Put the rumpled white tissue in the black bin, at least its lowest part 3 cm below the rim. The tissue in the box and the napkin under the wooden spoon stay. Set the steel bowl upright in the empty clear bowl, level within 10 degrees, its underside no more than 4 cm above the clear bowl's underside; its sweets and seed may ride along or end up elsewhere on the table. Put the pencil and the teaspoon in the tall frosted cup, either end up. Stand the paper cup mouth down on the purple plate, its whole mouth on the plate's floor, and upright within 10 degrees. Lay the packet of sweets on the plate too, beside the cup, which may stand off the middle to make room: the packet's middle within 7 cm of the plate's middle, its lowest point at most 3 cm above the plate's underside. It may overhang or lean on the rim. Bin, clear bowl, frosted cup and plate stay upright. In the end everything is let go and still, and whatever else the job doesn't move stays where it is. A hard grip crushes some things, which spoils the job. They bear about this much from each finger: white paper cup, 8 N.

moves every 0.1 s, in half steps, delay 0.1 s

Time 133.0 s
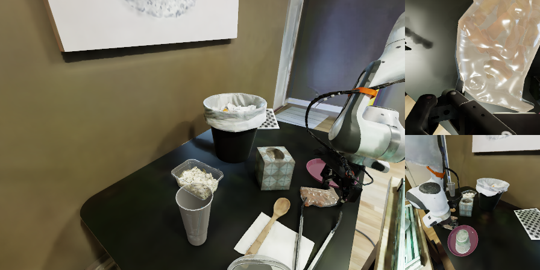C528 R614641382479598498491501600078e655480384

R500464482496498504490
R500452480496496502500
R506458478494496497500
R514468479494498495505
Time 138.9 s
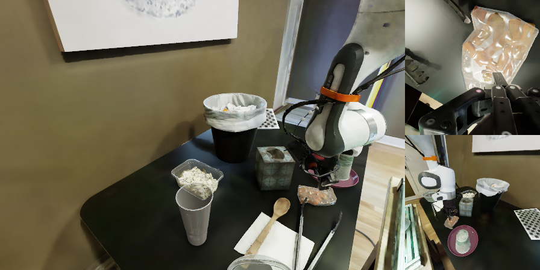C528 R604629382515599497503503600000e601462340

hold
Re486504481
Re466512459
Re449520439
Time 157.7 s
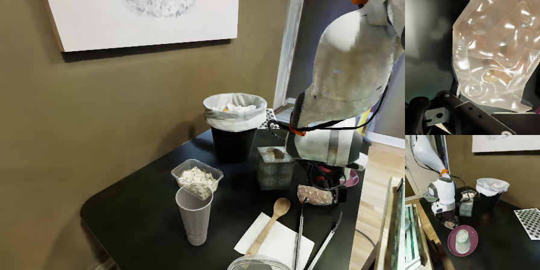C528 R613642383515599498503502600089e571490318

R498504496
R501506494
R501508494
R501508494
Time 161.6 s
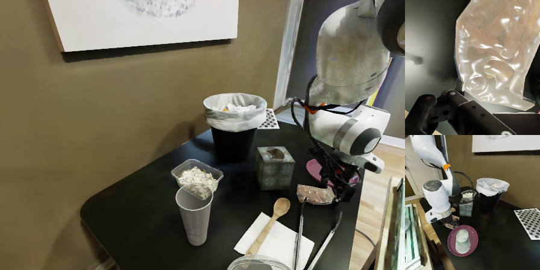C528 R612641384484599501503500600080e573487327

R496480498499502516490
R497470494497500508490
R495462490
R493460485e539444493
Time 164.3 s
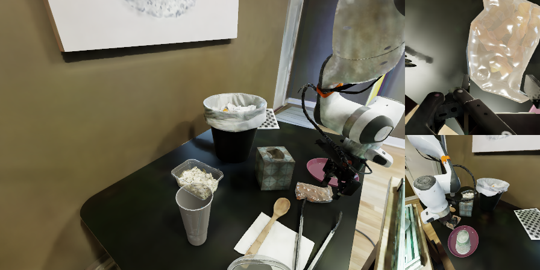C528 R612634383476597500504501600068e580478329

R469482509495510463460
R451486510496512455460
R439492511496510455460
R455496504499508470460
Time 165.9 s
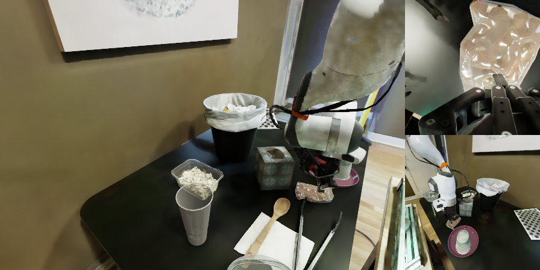C528 R607636385506600498513501599000e576482318

R496520502497498506500
R496522502
R496522500
R496522498
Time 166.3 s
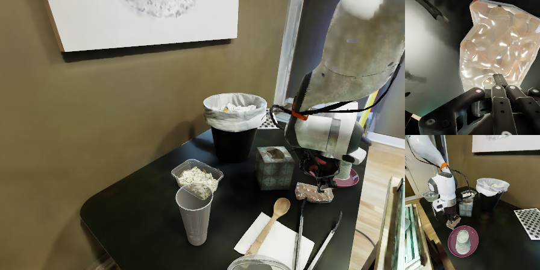C528 R607636385506600499513501599000e576482319

R495520493
R495520488
R493518483
R494518479
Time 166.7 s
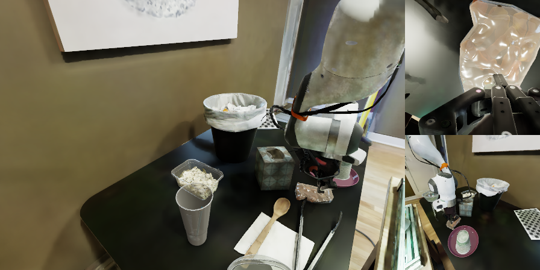C528 R607637385506600499513500599000e575483318

R492516473496496504500
R493516471496496504500
R493516469
R495514471496496504500
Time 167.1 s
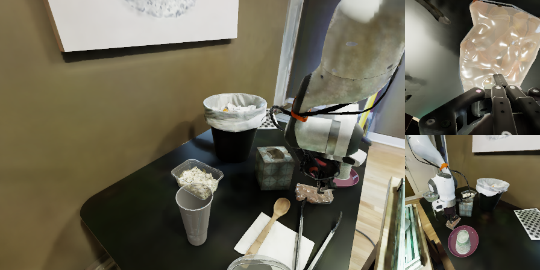C528 R606637384505600499513500599000e575483318

R495514471496496504500
R495514471496496504500
R495514471494496503500
R495514471494496501500
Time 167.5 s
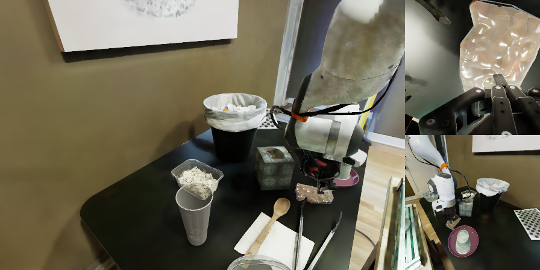C528 R606637384505600500513500599000e575483318

R495514471494496501500
R495514471494496501500
R495514471494496501500
R495514471494498503500
R494514473494498503500
R494514473494498503500
R494514473494498503500
R494514473494498503500
R495512471494498503500
R495512471494498503500
R495510469494498503500
R495510469494498503500
R495510469494498503500
R495510469494498503500
R495510469494498503500
R495510469494498503500
R495510469494498503500
R495510469494498503500
R495510469494498503500
R495510469494498503500
R495510469494498503500
R495510469494498503500
R495510469494498503500
R495510469494498503500
R495510469494498503500
R495508471494498503500
R495506471494498503500
R494506473494498503500
R494504473494498503500
R494504475494498503500
R496502476494498503500
R496502476494498503500
R496502476494498503500
R496502476494498503500
R496502476494498503500
R496502476494498503500
R496502476494498503500
R496502476494498503500
R496502476494498503500
R496502476494498503500
R496502476494498503500
R496502476494498503500
R496502476494498503500
R496502476494498503500
R496504478494498503500
R496508480494498503500
R498510482494498503500
R497512486494498503500
R497514488494498503500
R499518490494498503500
R499520492494498503500
R499522494494498503500
R499522494494498503500
R499522494494498503500
R499522494494498503500
R499522494494498503500
R499522494494498503500
R499522494494498503500
R499522494494498503500
R499522494494498503500
R499522494494498503500
R499522494494498503500
R499522494494498503500
R499522494494498503500
R499522494494498503500
R499522494494498503500
R499522494494498503500
R500514498494498503500
R502504502494498503500
R502500502494498503500
R502494502494498503500
R500482500494500503500
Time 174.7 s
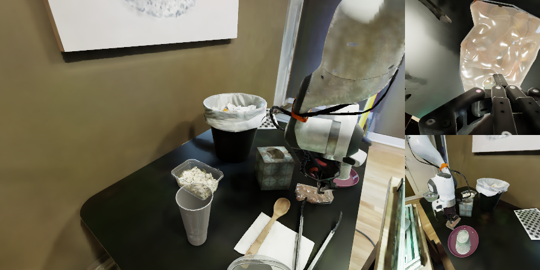C528 R606637385506600500512500599000e575483318

R498472498494500503500
R505474494494502499500
R511480489494502495500
R520486484493502491500
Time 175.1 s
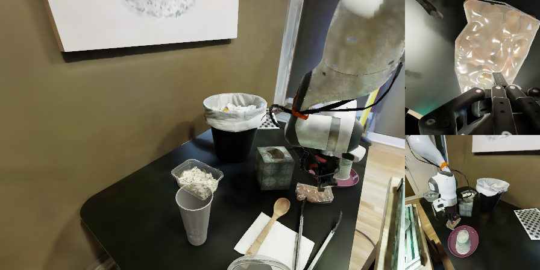C528 R608635387508600499512500599000e576482318

R526492484493500487500
R519492488495500491540
R513494491496500496540
R509496495498500498540
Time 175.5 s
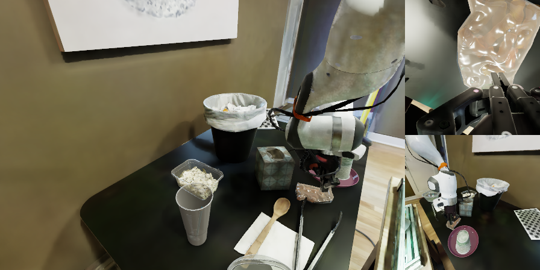C528 R610634386513599497512502599009e576481318

R509496495498500500540
R507496495498500500540
R507496495498500500540
R505496494498500500540
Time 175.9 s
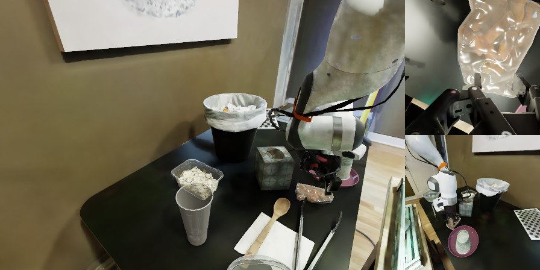C528 R611634385514599497512502599048e576481317

R503498494498500500535
R499500494498500502526
R496500496498502502516
R496500496500502502506
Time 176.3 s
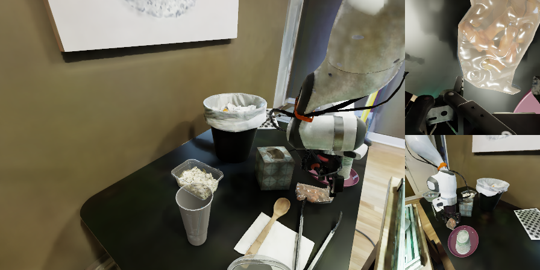C528 R611633385514599496511502599086e576481317

R496500498
hold
hold
hold
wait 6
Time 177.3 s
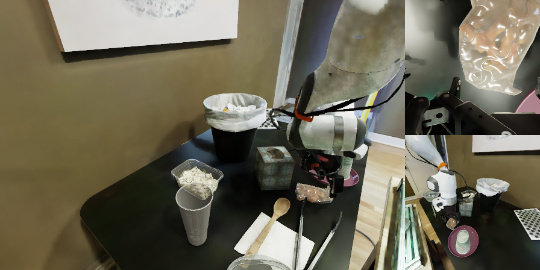C528 R611633385514599496512502599089e577481317

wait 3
R498504502500496500500
R496508502500494500500
R496516502500494500500
R496522502
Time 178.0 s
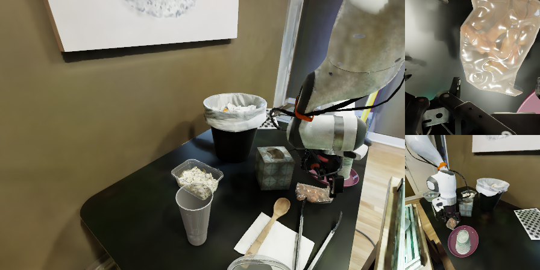C528 R610634384513599496512502599089e577481317

R499526506
R503528512
R510528519
R516526522
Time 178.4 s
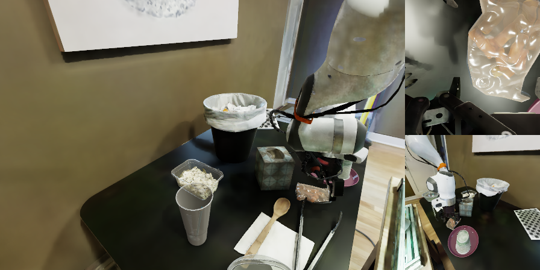C528 R610636383512599496511503599089e576482317

R518526522
R518526522
R514524519
R513524517
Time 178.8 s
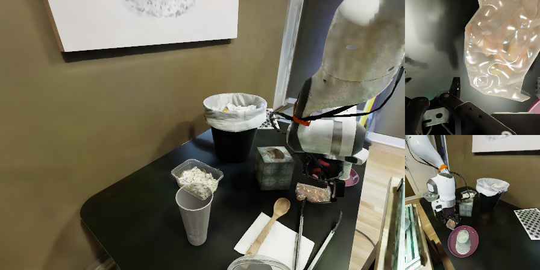C528 R611637383512599496511502599089e575484318

R509520515
R507518515
R505516514
R505516514
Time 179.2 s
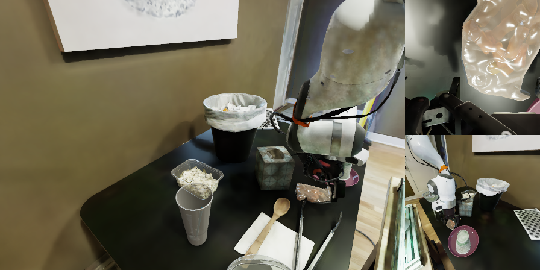C528 R612638384513599497511502599089e574485318

R505516514
R505514512
R503512508
R502506504
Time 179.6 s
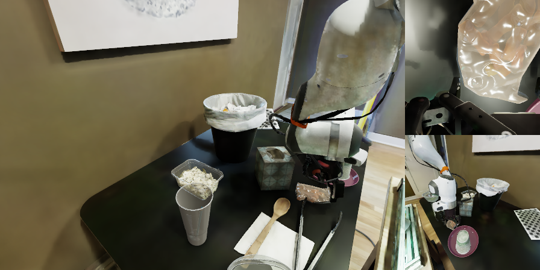C528 R613639385513599497510502599089e573487320

hold
hold
R498498498
R498496498
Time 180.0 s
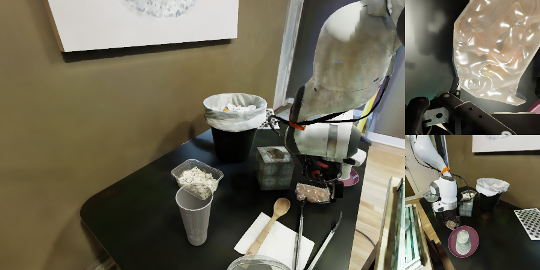C528 R613640386514599497510502599089e572488320

R498496498
R498496498
R498496498
R498496498
R498496498
R498496498
R498500496
R498502496
R498504496
R498506496
R500508496
R500510496
R502510498
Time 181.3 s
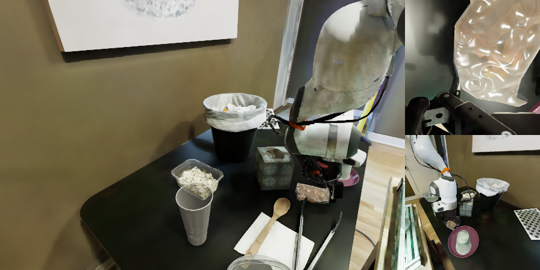C528 R612640385513599497511502599089e572488320

R502510500
R504512500
R504512502
R504514502
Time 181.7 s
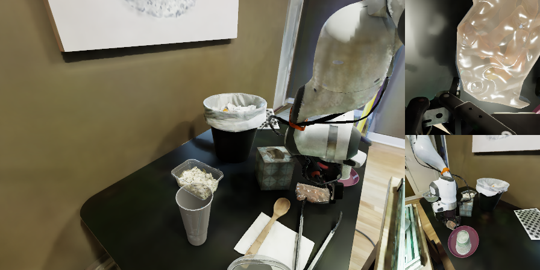C528 R612641385513599497511502599089e572488320

R506514503
R506514505
R508514505
R507516507
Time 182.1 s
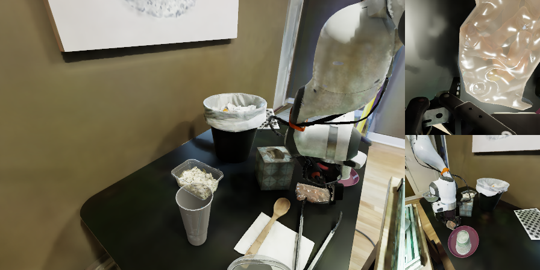C528 R612641384513599497510502599089e572489320

R507516507
R507516507
R506516505
R506516505
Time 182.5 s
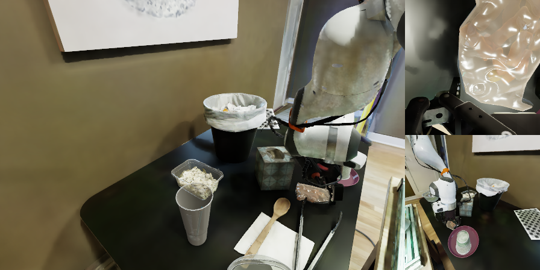C528 R612642384513599497510502599089e571489320

R506514505
R506514505
R507512507
R507512507
R506512505
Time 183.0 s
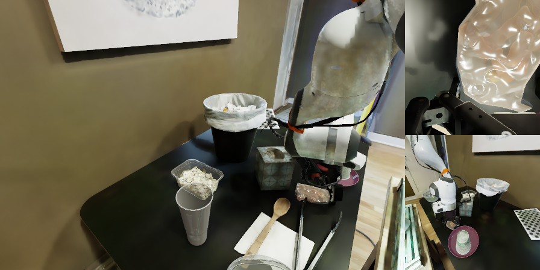C528 R612642384513599497510502599089e571490320

R504510504
R504510502
R504510502
R504510502
R504510502
R504510502
R504510502
R504510502
R504510502
R504510502
R502500502
R500492500
R500486500
R500482500
R502482504
R503484506
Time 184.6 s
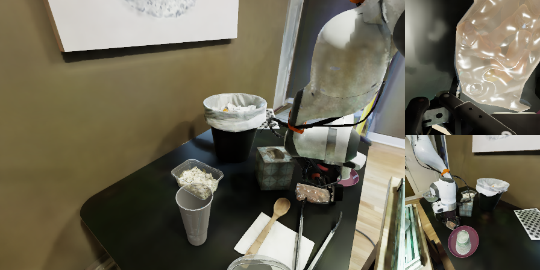C528 R612642385513599497510502600089e571490320

R502488504
R502492502
R500494500
R500496500
R500498500
R500500500
R500502500
R502504500
R502504500
R502506500
R502506500
R502506500
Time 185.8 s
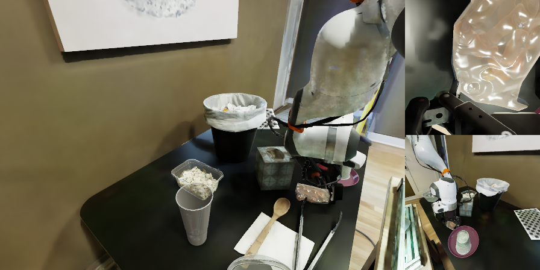C528 R613642385513599497510502599089e571490320

R502508500
R502508502
R502508502
R502510500
R502510500
R502510500
R504510500
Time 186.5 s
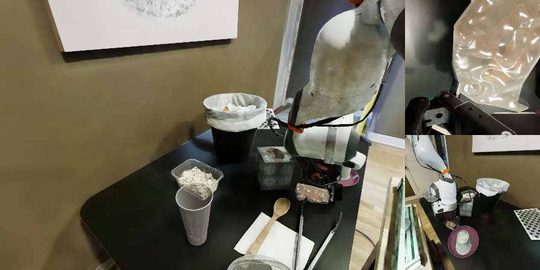C528 R612642385513599497510502599089e571490320

R504510500
R504510500
R504510500
R504510500
R504510500
R504510500
R504510500
R504510500
R504510500
R504510500
R504510500
R504510500
R502500500
R500492500
R500486500
R500482500
R500482500
R500484500
R500488498
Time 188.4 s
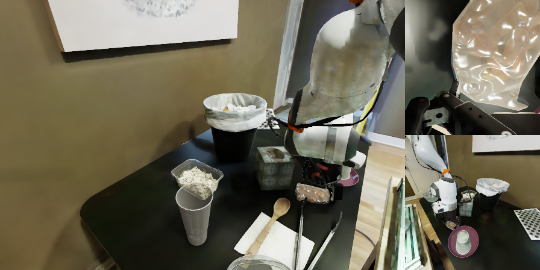C528 R613642386513599497510502600089e571490320

R498490496
R498492496
R498494496
R498496496
R498498496
R498500496
R498502496
R498502496
R500504496
R500504498
R500506498
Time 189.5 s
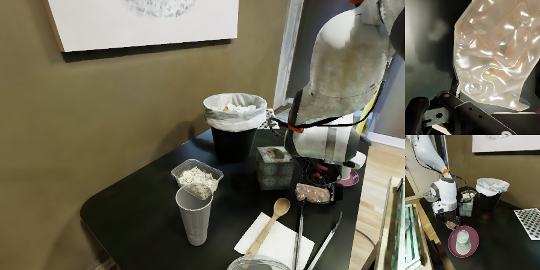C528 R613642385513599497510502600089e571490320

R500506500
R500508498
R502508498
R502510498
R502510498
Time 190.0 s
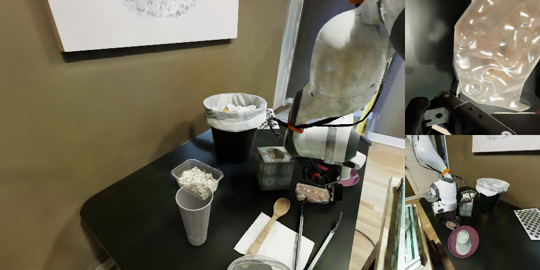C528 R613642385513599497510502599089e571490320

R502510498
R502510498
R502510498
R502510498
R502510498
R502510498
R502510498
R502510498
R502510498
R502510498
R502510498
R502510498
R502510498
R502510498
R502510498
R502512498
R502512498498500498483
R502512498498500498483
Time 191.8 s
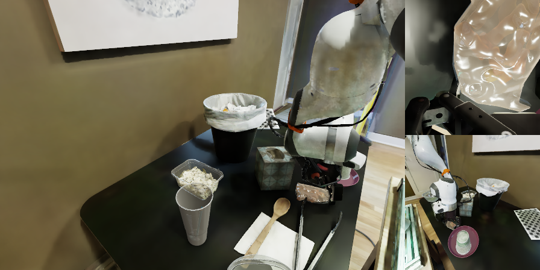C528 R612642385513599497510501599087e571490320

R503508492496500498487
R501508490496500498489e498506502
R501508490496500498489
R501508490496500498489
R501508490
R501508490
R501508490
R501508490
R501508490
R501508490
R501506490497500508490
R499504492499500516490
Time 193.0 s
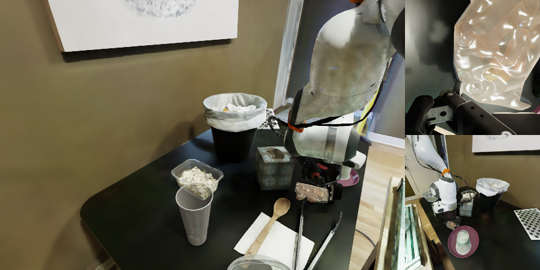C528 R612642386513599498510501599084e571490321

R499502492498500522490
R497498492498500524490
R497498492498500528490
R497496492499500530490
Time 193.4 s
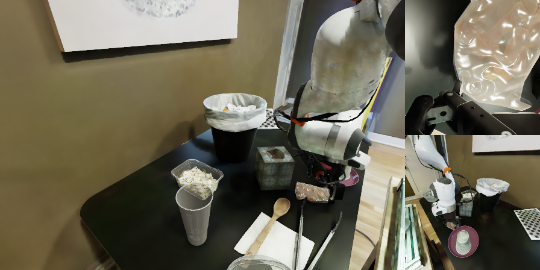C528 R612642386504600499510501600083e571489323

R497496492499500534490
R497494492501500534490
R497494492501500534490
R497494492501500534490
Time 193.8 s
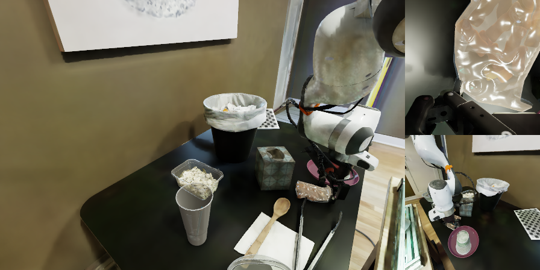C528 R612642386488599500509501600083e572488328

R497482492500502524490
R497470492499502514490
R497454490499502508490
R495442486
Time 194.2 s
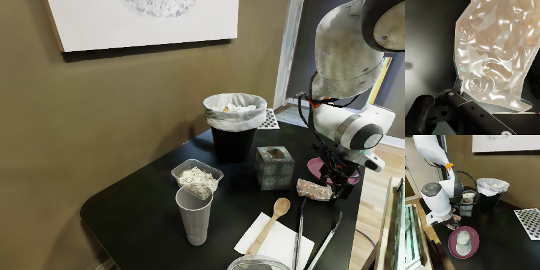C528 R612641387478597501510501600082e574486333

R496448482
R498460478
R500474476
R504482478
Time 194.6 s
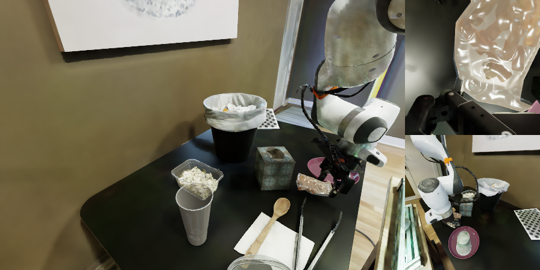C528 R611636387474597502510500600082e578481332

R506486480
R507486485
R503488486
R501492490
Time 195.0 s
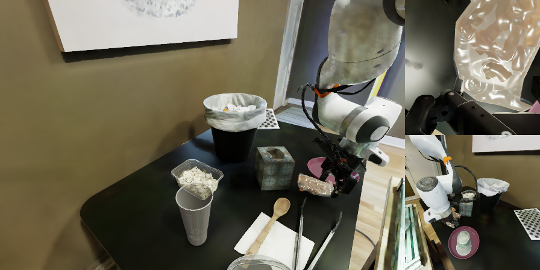C528 R611635386475597501509501600082e579479331

R499494494
hold
hold
hold
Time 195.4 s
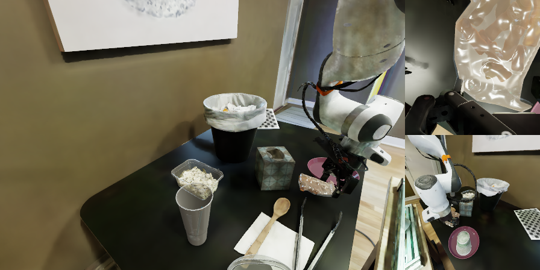C528 R611633385475597500509502600082e580477331

R502504504
R502504502
R502504502
R502504502
R502504502
R502504502
R502504502
R502478504498498498490
R504452504498496498490
R523430534502476496490
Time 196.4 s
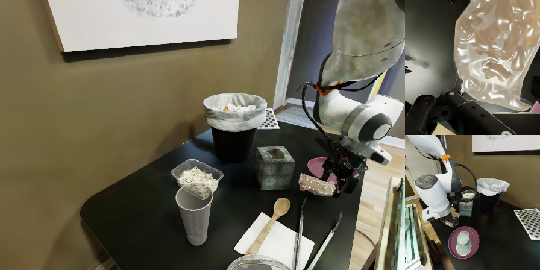C528 R613632386477597499509503600081e582475330

R537418558504458496490
R532436587508430499490
R522458612512406501490
R491476622516384505490
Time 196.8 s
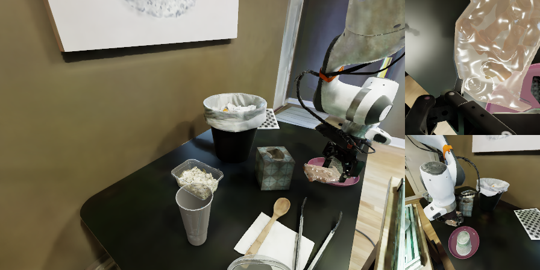C528 R618623394482598497485501599081e586472331

R471482622518372506490
R464488613518364506490
R463494601518360504490
R470508590518358504490
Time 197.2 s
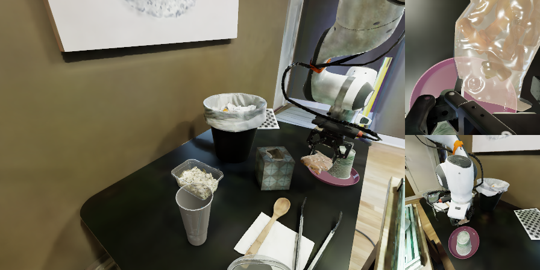C528 R615618412483598495429491570081e586473338

R478518584518356506490
R490536563516362505490
R500548546513368507490
R506552525509390507490
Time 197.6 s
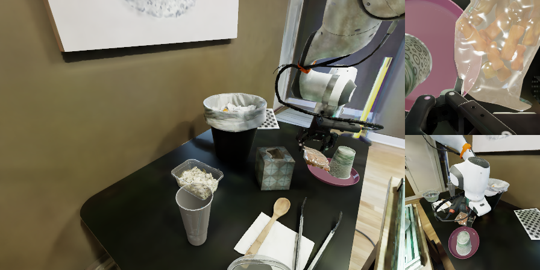C528 R611620423485599494401486506081e585477345

R507548511508408505490
R504534504506440505490
R497520506504464504490
R495512508502482504490
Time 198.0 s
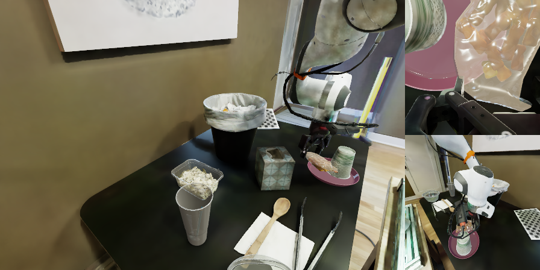C528 R613626424487599491409485462081e584481351

R493508509502490504490
R495506510502494504490
R495506508
R497506506
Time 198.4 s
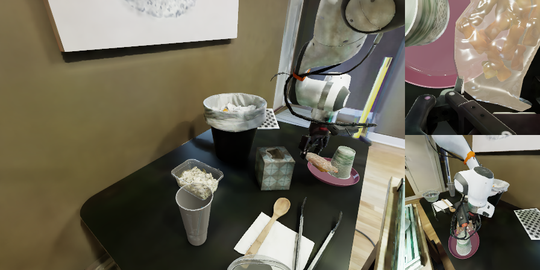C528 R612626424487599491410484459081e584481351

R498506504
R498504502
hold
hold
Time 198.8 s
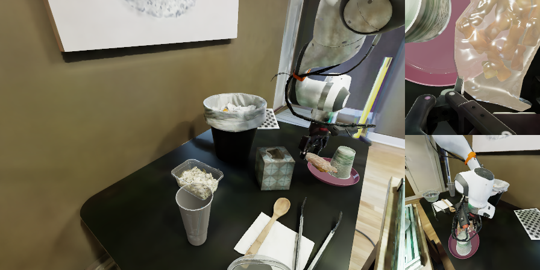C528 R612627425486599492411484458081e584481352

hold
hold
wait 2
R506514501500510500490
R510528501502518500490
